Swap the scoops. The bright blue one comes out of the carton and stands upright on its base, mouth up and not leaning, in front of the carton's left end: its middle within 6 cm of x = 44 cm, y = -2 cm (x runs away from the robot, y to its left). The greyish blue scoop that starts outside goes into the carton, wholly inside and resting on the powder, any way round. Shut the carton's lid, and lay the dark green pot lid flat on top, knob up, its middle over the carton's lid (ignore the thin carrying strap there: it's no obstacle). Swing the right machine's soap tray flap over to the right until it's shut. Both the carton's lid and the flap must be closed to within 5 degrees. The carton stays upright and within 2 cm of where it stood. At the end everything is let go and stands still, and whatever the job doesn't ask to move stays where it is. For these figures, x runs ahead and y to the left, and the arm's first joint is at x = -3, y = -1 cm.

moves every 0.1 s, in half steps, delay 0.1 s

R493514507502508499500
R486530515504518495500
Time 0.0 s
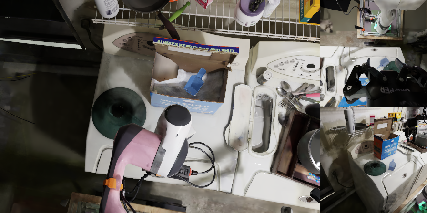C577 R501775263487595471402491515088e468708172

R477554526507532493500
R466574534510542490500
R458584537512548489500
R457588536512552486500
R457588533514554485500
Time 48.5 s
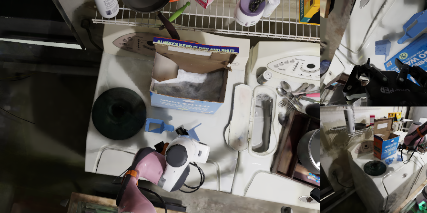C577 R535824288523594523450491586088e464706187

R500498507
hold
hold
hold
hold
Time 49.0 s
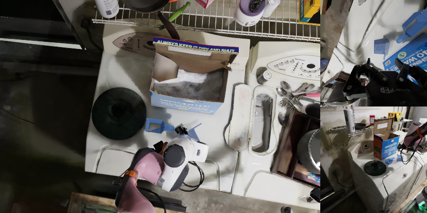C577 R535823289524594525449491585088e465705189

R507526510
R513550518
R520578525
R525600531
R523588528
R521578529
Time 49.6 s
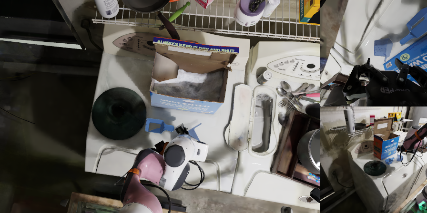C577 R537833291525593526448491585088e470706195

R522564531
R525554531
R524554530
R520540525
R515528521
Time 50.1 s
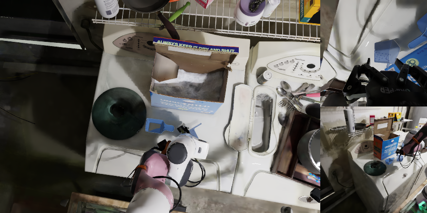C577 R539842293524594525448491585088e478707205

R513516518
R510510517
R509506513
R508508511
R507508510500502500460
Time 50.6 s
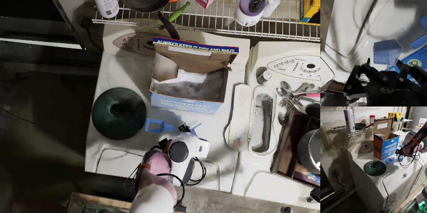C577 R540844294524594525448490585088e480708207

R505508507498502501460
R503506505498502501460
R501502502500500500460
R499500498500500500460
R498500497500500500460
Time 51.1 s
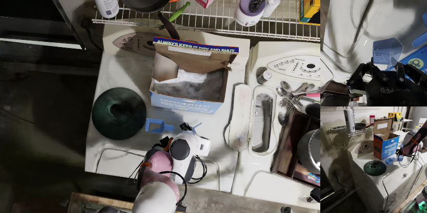C577 R541845296524594525449490585066e481708209

R497500495500500500460
R497500495
R497500495
R497500495
R497500495
R497486495
R497470495
R497456495
R497442495
R494450492
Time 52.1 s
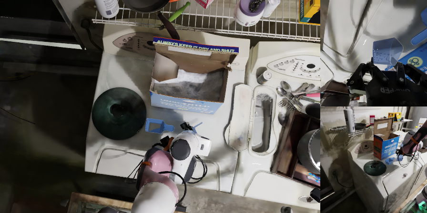C577 R541843296524594526450490586066e481708208

R490462493
R489476491
R489486491
R490490493
R491490494
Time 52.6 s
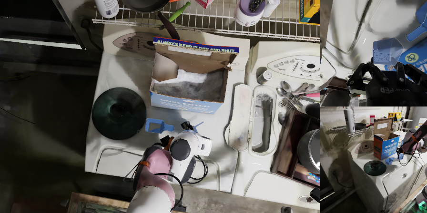C577 R541839296525593526450490586066e477707205

R492488496
R495490496
R499492496
R502498496
hold
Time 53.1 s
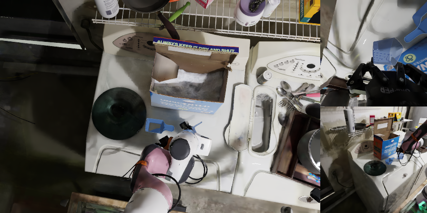C577 R540837295524594525449490585066e476706203

hold
hold
hold
R500502503
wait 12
R502500503
R502500503
R501466502
R501434502
R500388497
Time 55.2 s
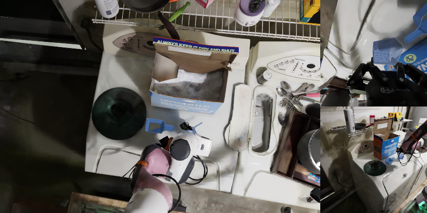C577 R540836295524594525449490585066e475706202

R497352490
R494330485497496502490
R488322484497494502490
R487324485496492505490
R485330489496490508490
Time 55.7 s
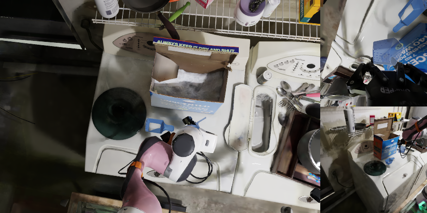C577 R541812296524594525449491585066e466705190

R487336495496490508490
R490340500494488509490
R492348520494488509490
R495354538493488510490
R500384562494490509490
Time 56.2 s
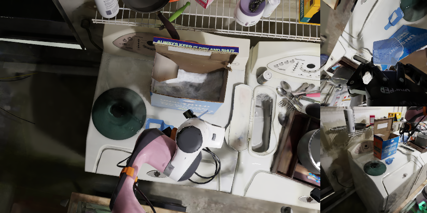C577 R539781297519595524444490582066e461706181

R506416577494492509490
R511444588494494509490
R513472570493496507490
R515484576493498507490
R513490584493500507490
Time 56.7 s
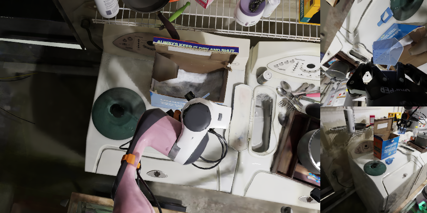C577 R539766310516596524441489580066e467706190

R511488595495500506490
R509490577495502506490
R510494579495502506490
R510496583495504506490
R512494592496504505490
